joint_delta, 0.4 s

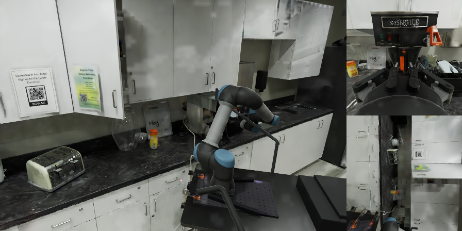R joints -305 -57 91 -35 8 -179, -31 -703 275, 73 -68 0, -68 -73 0, 30. Camera 41 1129 901, 22 -92 -32, -97 -23 0

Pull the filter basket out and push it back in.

R538519469516534496470
